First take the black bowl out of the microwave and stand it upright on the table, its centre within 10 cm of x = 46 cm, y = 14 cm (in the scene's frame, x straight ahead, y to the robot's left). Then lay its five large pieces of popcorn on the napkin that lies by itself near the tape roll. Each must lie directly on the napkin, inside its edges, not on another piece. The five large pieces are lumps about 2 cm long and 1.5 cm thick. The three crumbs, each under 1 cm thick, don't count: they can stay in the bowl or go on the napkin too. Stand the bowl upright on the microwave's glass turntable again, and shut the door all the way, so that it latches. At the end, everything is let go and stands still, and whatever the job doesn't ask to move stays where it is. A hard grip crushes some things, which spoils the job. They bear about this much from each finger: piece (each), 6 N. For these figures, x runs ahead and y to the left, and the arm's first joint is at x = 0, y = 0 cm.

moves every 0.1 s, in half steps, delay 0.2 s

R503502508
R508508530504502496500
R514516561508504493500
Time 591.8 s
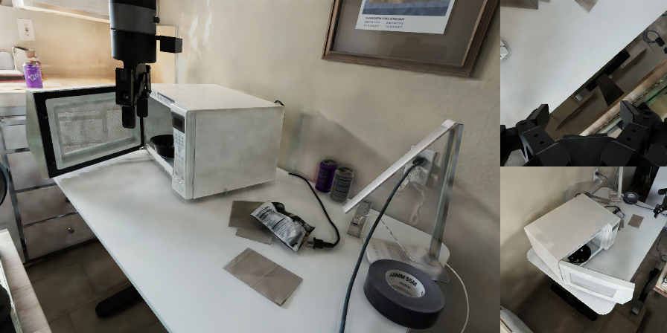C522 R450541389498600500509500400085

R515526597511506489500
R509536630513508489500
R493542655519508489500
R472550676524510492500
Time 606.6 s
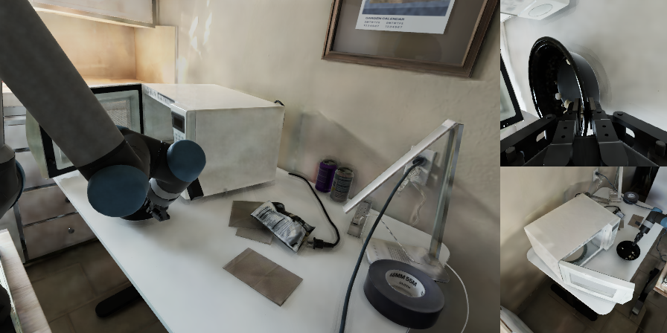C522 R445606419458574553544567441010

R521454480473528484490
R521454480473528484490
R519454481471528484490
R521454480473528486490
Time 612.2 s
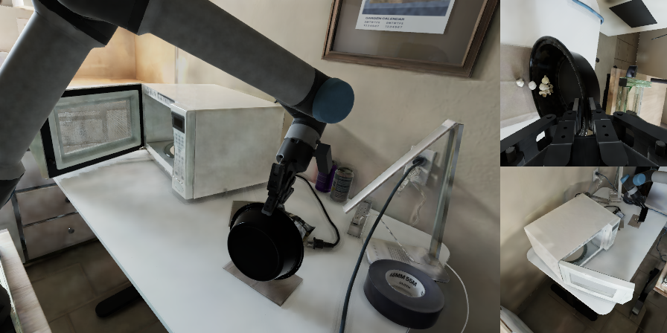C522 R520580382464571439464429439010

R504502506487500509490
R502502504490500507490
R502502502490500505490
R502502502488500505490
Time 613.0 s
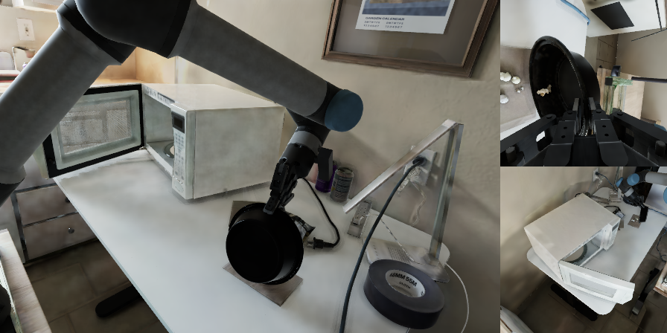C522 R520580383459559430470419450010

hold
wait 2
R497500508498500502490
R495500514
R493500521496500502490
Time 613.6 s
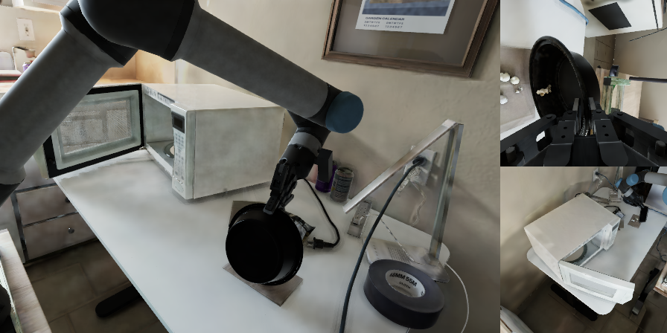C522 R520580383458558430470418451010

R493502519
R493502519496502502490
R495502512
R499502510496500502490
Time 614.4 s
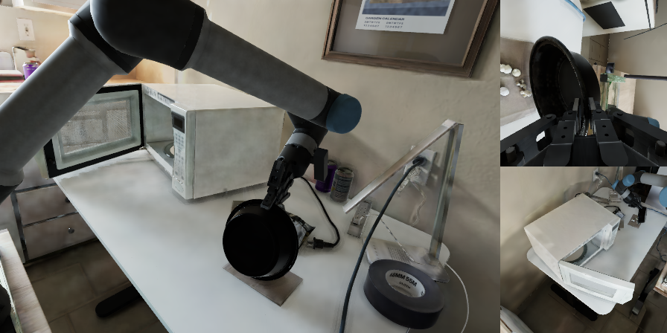C522 R519581388457553427473415455010

R503504508
R503504508494500502490
R503502508
R503502508496500504490
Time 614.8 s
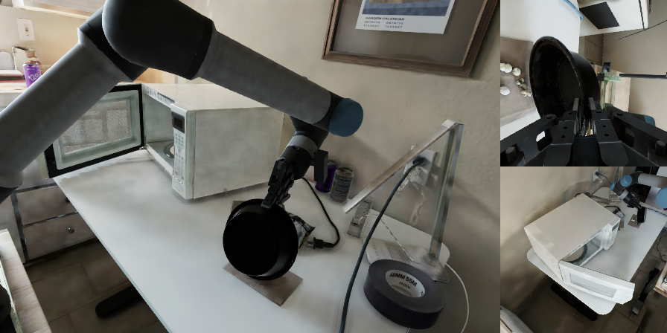C522 R520581390456550425474413458010

R502502506
R502502506496500502490
R500502506
R500502506496500502490
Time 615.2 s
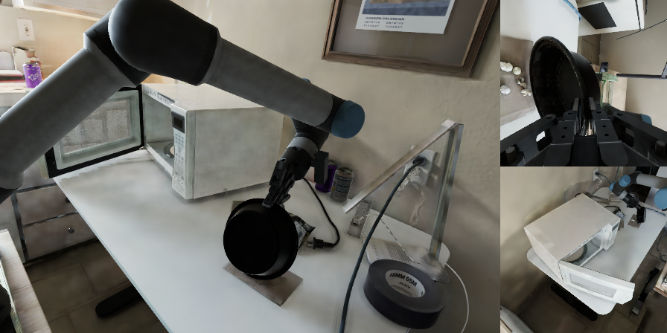C522 R520581391455547424476412459010

R500504504
R502504506496502502490
R500502506
R500502506496500502490
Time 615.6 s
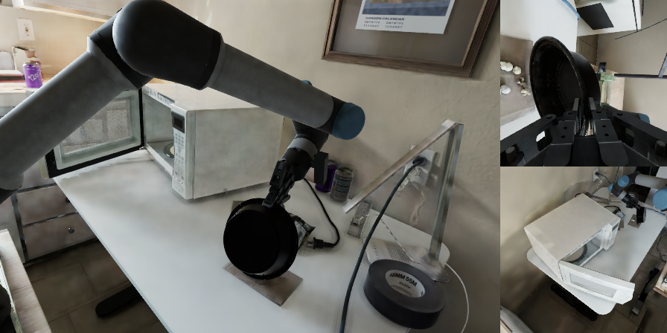C522 R520582392455545423477411461010

R500502506
R502502506496500502490
R502502504
hold
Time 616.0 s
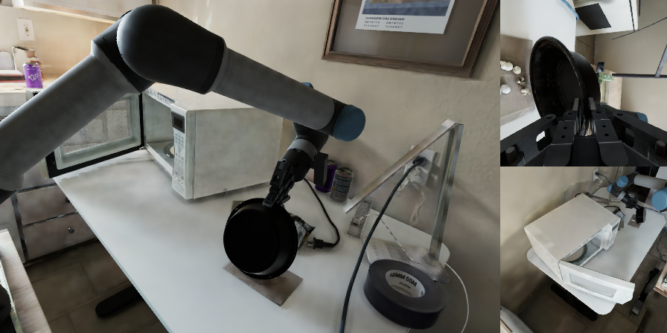C522 R520582393454543422478410463010

hold
hold
R467480486510492497490
R436458474518484493490
R411438464525478490490
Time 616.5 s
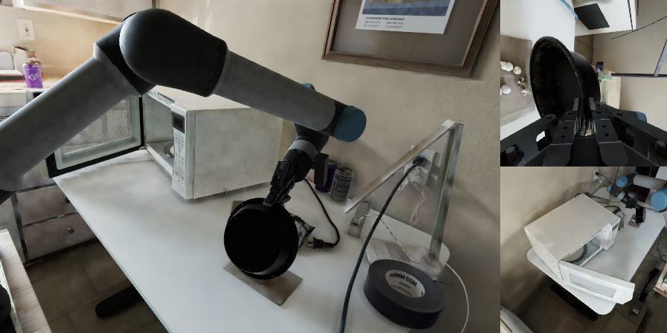C522 R520582393454543422478410463010

R415434466525478488490
R413434464525478488490
R413432464525478488490
R413434464525478488490
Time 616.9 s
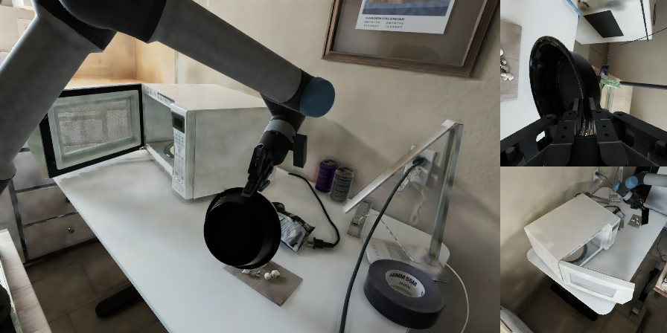C522 R506573387466556424479417449010

R413434464525478488490
R442456476518486493490
R473478490508494497490
hold
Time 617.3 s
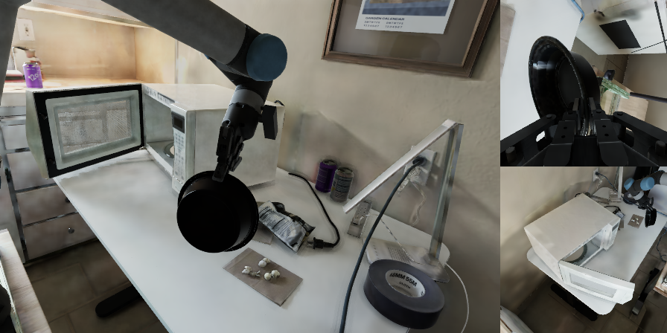C522 R491562381480569430481427434010

hold
hold
hold
hold
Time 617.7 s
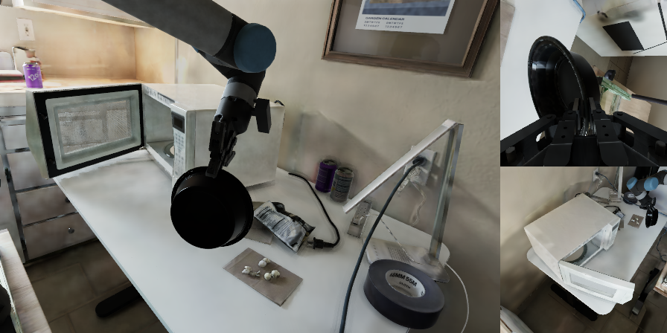C522 R489561380481570431482428433010

R493502511502500496490
R475512542507500489490
R444526588515500479490
R407540633524500470490
R369550664532502464490
R332554680540502463490
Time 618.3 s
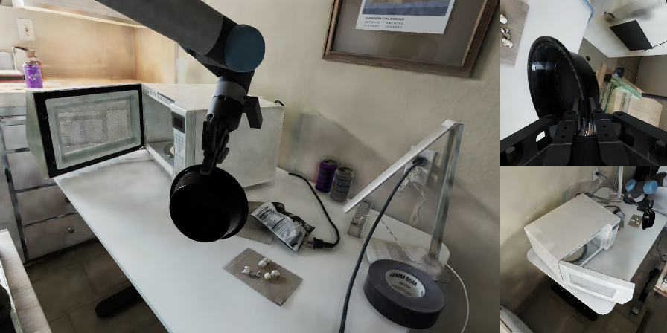C522 R483564390487575435476434429010

R296552685548502467490
R266548673552502474490
R242542651557502484490
R230534619556500494490
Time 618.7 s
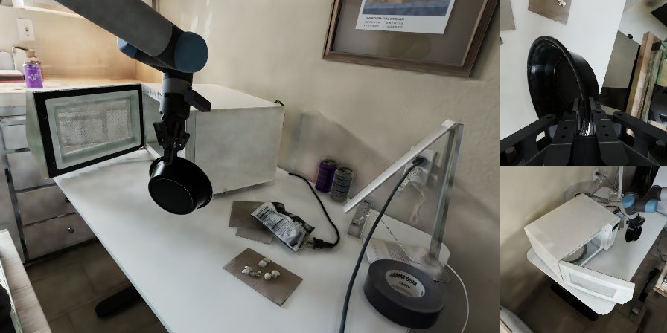C522 R453573422505590456464461415010

R231522587552500502490
R251514556545498509490
R283506527535498514490
R332502508527498514490
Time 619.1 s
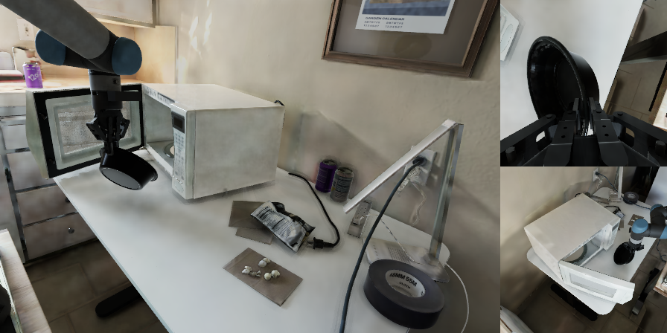C522 R406579443508599489462492408010

R394500499515500509490
R452500497506500504490
R488500499
hold
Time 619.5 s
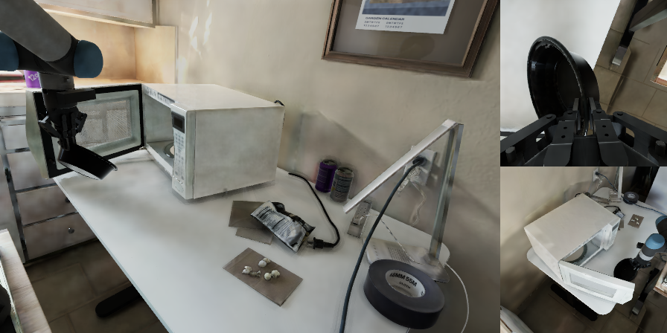C522 R378579445501600504463504407010

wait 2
R507502514502502498490
R526502556509506491490
R556504616517514483490
R584508672526520474490
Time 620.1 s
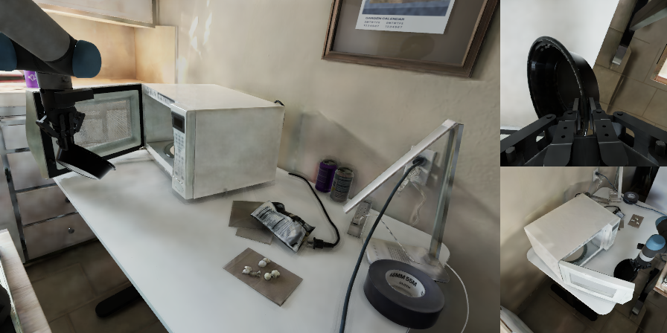C522 R378579447502600505463505407010

R609516713534528470490
R623524734540532465490
R633532735544538465490
R632544721546540465490
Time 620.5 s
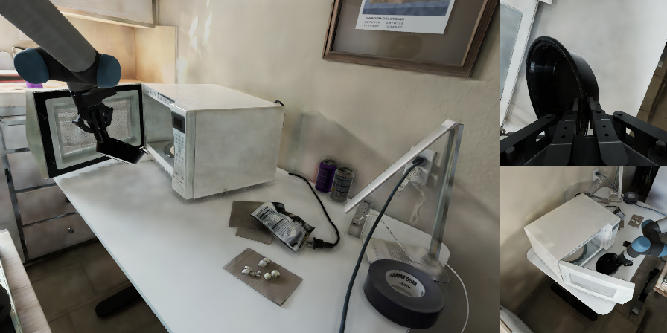C522 R393581477519596520454527416010

R626552696548540467490
R614556660544538471490
R595554622538532477490
R574548583531526484490
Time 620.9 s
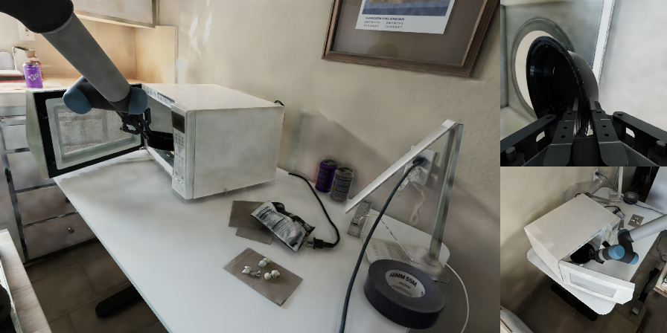C522 R416588516546580538446559441010

R546534549519516491490
R523520520510508495490
R508508503
R504504500
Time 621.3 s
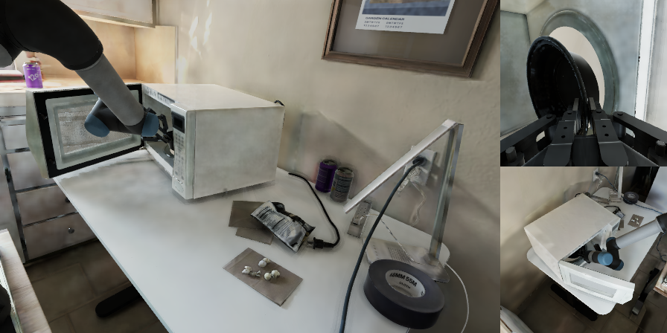C522 R427595530559568544445573460010

R504506498
R504504500
R504504500
R502504500
R502504500
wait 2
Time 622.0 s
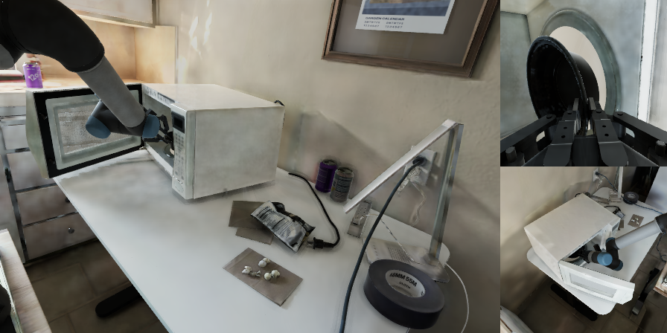C522 R428595531559567544445574461010

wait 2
R500506500
R500518500498500502490
R500522500
R500516500
R500506500
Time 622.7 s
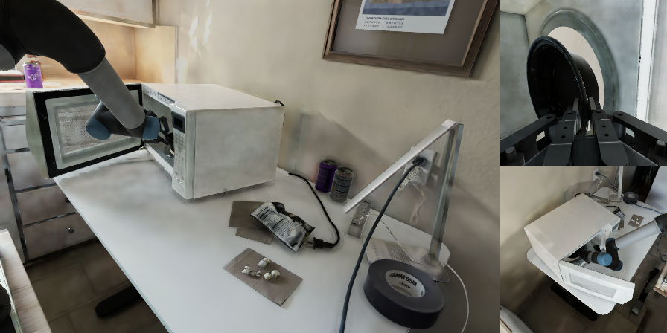C522 R428597531559568544445574461010

hold
hold
hold
R500500500498500500537
R500500500500500500537
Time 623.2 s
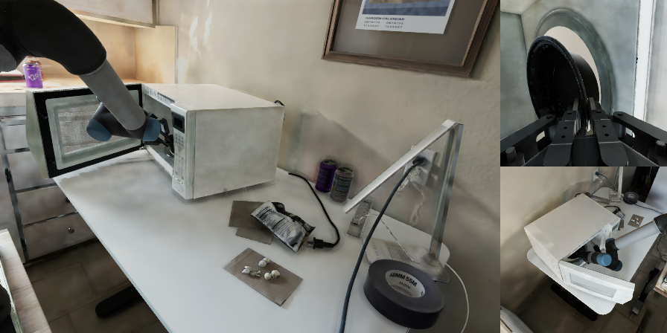C522 R428598531559568544444573461010

R500500500500500500537
R500498500500500500527
R500500498498500500514
hold
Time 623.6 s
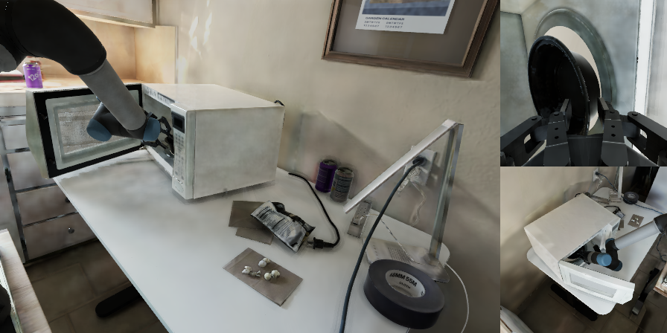C522 R428598531559568544444573461039

R475468482
R449438463498500500500
R430414451494500504500
R430412451493498509500
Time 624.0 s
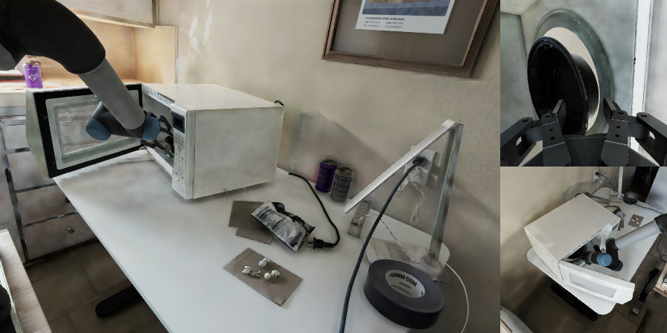C522 R426596529559569543444573460047

R431410453491496513500
R429408455489494517500
R427404459485492521500
R425404461482490523500
